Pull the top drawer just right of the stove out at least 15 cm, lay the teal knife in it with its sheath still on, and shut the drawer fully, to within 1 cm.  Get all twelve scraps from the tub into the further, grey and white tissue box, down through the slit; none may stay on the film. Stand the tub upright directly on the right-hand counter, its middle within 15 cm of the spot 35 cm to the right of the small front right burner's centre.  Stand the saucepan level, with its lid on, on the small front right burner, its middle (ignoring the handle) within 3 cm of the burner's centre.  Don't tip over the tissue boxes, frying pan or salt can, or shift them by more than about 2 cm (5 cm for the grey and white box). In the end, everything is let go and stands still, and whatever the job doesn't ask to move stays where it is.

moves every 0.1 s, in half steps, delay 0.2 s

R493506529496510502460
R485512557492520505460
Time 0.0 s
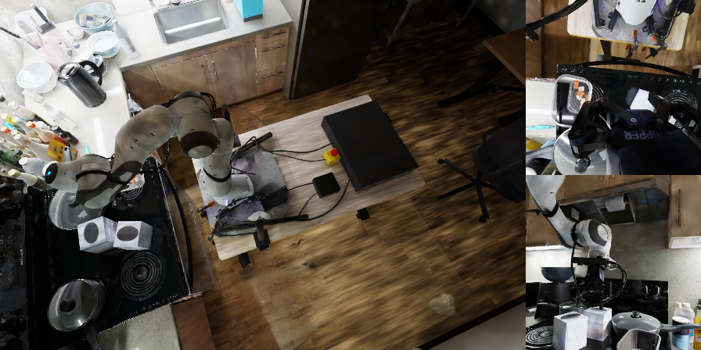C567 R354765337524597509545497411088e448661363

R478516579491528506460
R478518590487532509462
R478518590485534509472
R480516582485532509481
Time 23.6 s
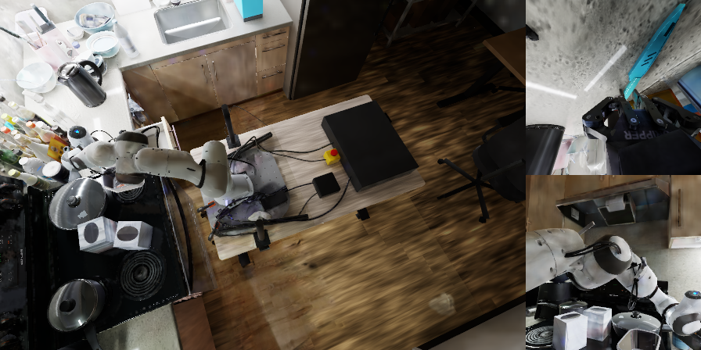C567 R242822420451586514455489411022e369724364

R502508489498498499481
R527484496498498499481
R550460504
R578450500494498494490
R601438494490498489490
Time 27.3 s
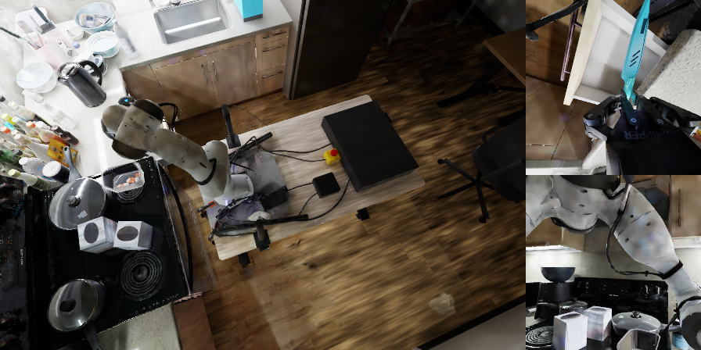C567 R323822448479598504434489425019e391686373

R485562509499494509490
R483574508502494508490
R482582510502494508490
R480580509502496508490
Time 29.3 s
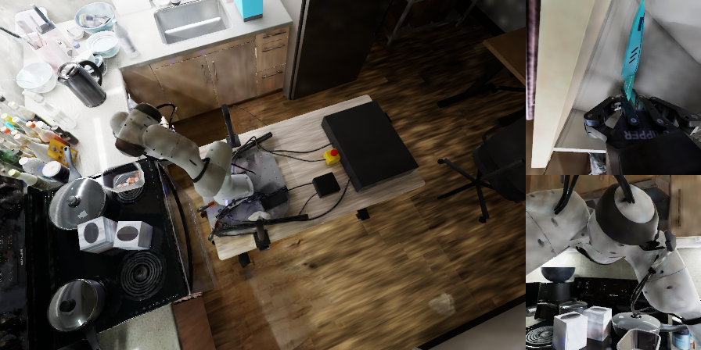C567 R325856450477597503436488424019e379708386

R490508501
R490508501
R490506501
R490506501
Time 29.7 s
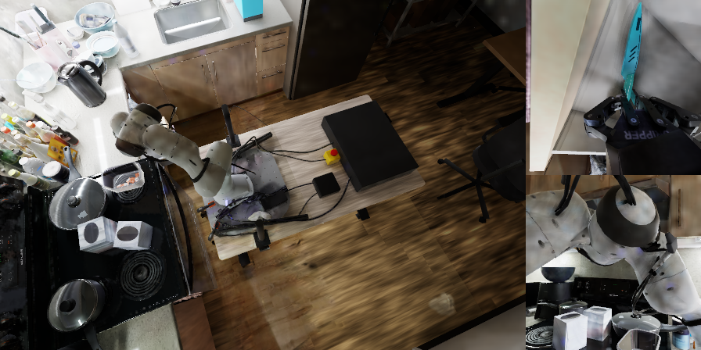C567 R325857450477597503436487424019e379708387

R490506501
R490506501
R490506501502496504514
R490506501502496504512
R490506501501496506512
R488500504501496506500
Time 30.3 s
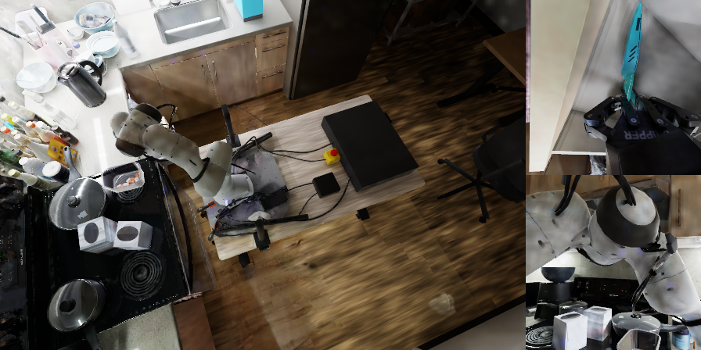C567 R325858450478597503436488424022e379709387

R487494506
R491494504
R494494501
R496494500
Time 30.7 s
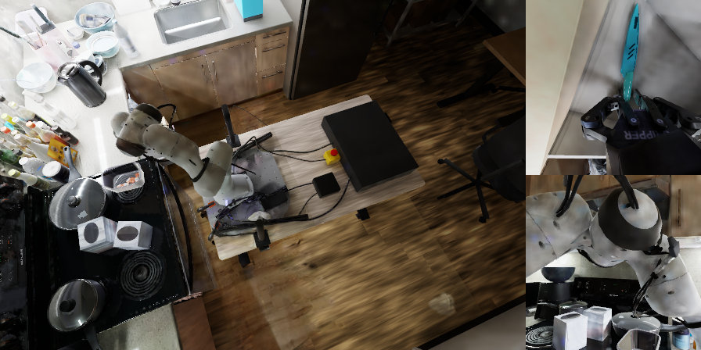C567 R324859450476597503437487423031e379710388

R497494498
R497494498
R497494498
R498448499
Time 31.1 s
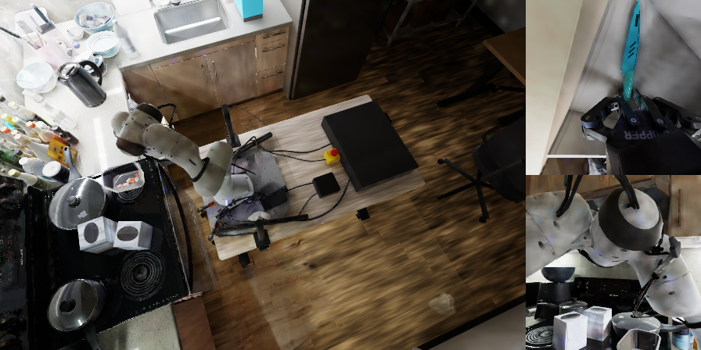C567 R324859450476597503437487423031e379710388

R498400499
R504356498
R514324490
R525358476494502498500
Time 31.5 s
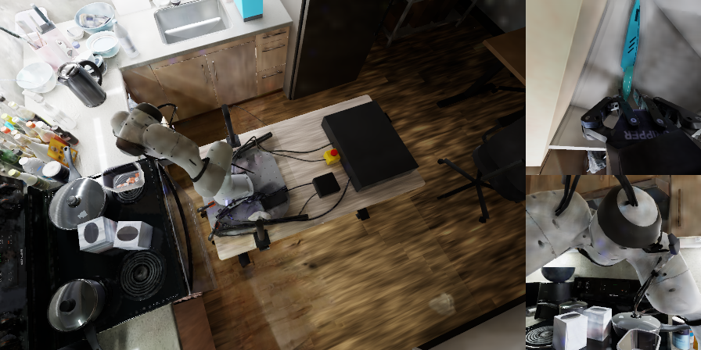C567 R322854452475597505438488422031e380707387

R565382473492492497500
R602408475493480496500
R627438484493472496500
R635454486492468497500
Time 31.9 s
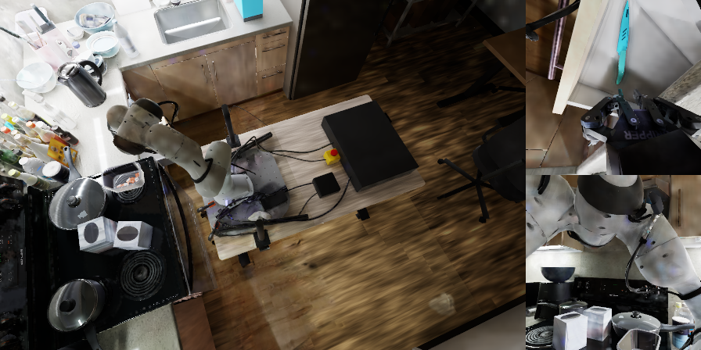C567 R322836455473596506440488421031e386695383

R632464487492466497500
R600470481493474500500
R592470478493472500500
R591472477494470501500
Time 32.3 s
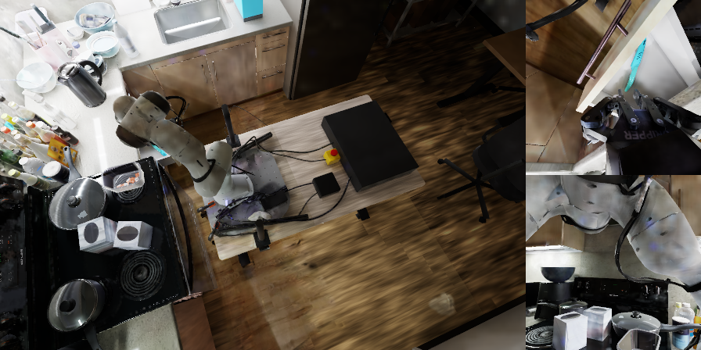C567 R338832457474597503452489413031e393688386

R599472478494468501500
R582474479494474501500
R587472480493474503500
R588472481493470503500
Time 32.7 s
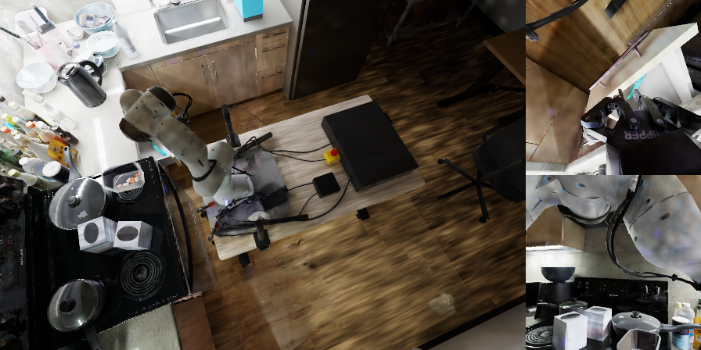C567 R350831459475597500464490407031e399684389

R599474483493466503500
R581474481493474503500
R578494481494476506500
R575512479492476509500
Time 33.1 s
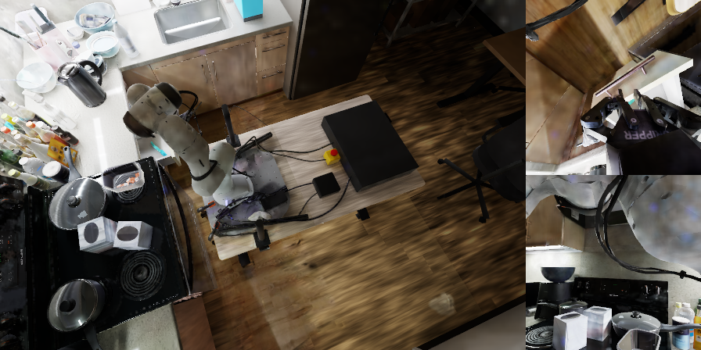C567 R361831461474597496477490403031e404682392

R566522478492480509500
R547544478491488513500
R529566481491494513500
R515582481490496515500
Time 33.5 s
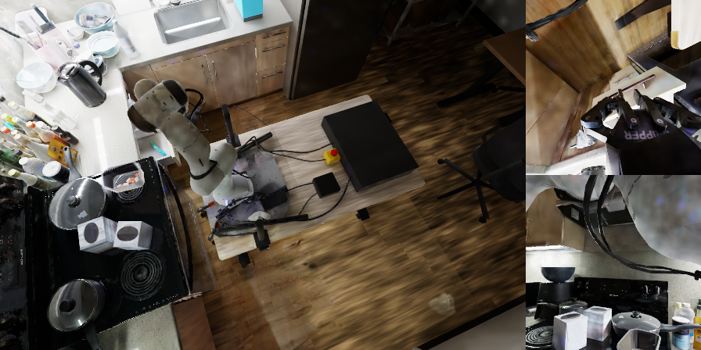C567 R372833461472596492488488401031e407682396

R491582480491496511500
R469576482493498507500
R458550485495498504500
R455526485
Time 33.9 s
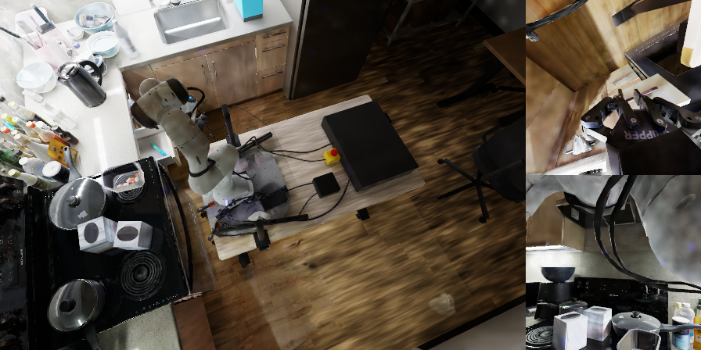C567 R375844459466593488490484402031e406687402

R460506489
R463496491
R453492484498502503500
R440494476496504507500
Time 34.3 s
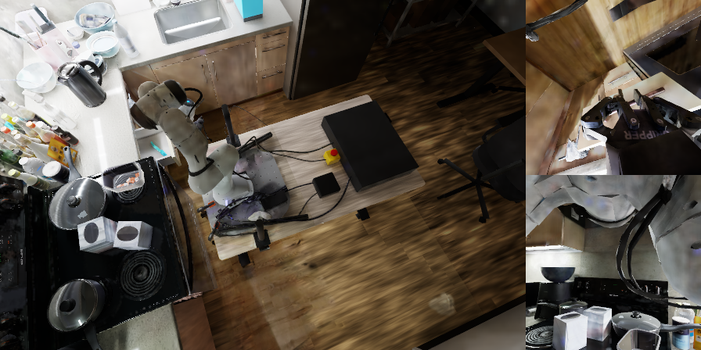C567 R368850456465593486492483402031e402692405

R414494467495504511500
R395494459494502513500
R387494454493500515500
R384492454493500515500
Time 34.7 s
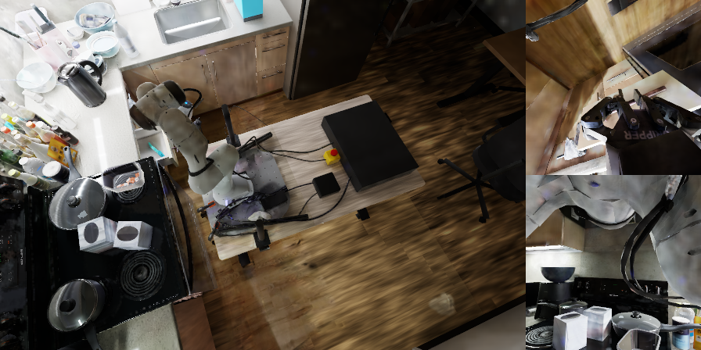C567 R363850455462592486492482402031e401693405

R384492454492500516500
R389494455492500516500
R390494456492500516500
R390494456491500518500
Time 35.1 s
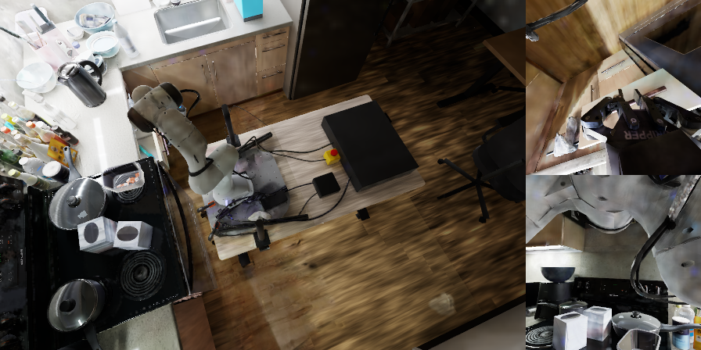C567 R348850449456589484493479402031e398695404

R392492457491500518500
R392492457492498516500
R397490460493498515500
R407490464492498512500
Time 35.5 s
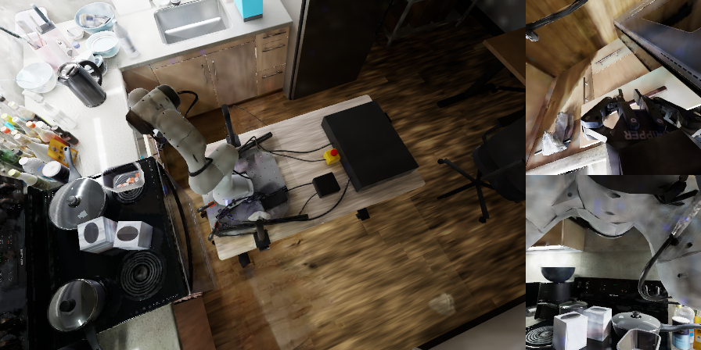C567 R335851444450585482494476403031e395698403

R419490467494498510500
R435490475495500508500
R446490477494500506500
R454488480
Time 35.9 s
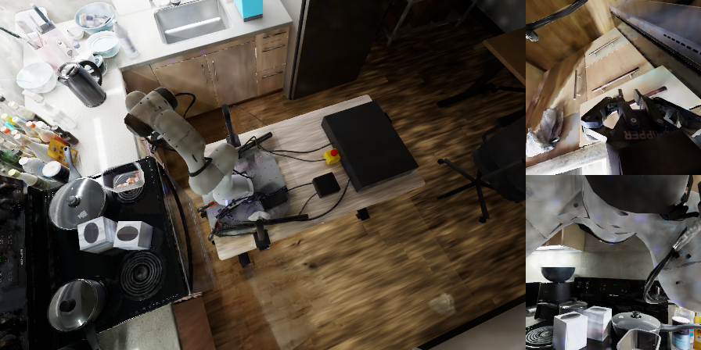C567 R324851440447582481496475403031e392700402

R459488483
R461488482
R461486482
R461486482
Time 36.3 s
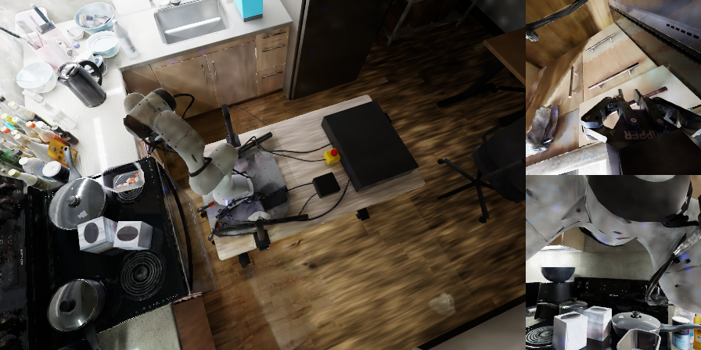C567 R320851438446581480497475403031e391702402

R461486482
R465486485
R471486486
R474486488
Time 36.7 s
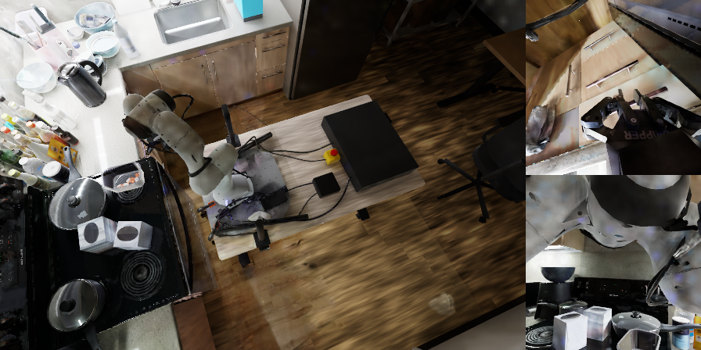C567 R317852437445581480498474403031e390703401

R480486490
R482486491
R482486491
R482486491
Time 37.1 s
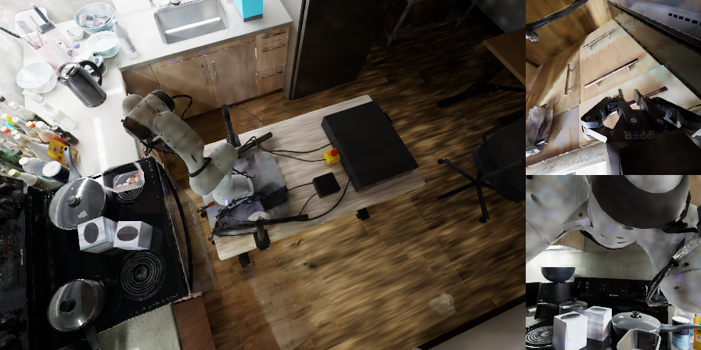C567 R316852437445581479498474404031e389703401

R482486491
R485486493
R490488496
R494488498
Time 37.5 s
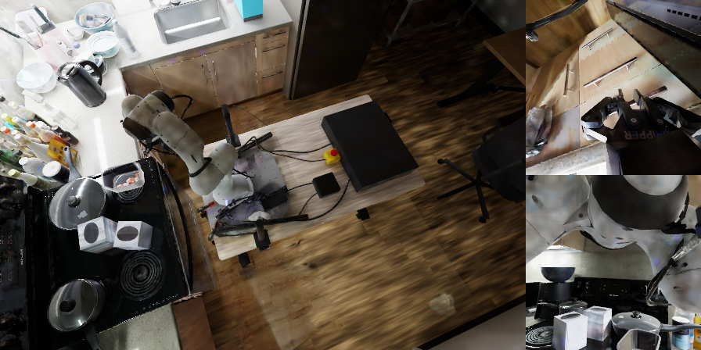C567 R315851436445581479496473404030e389703400

R494488498
R494488498
R525468506
R554448516
R561408501505494489500
R567372481510490478500
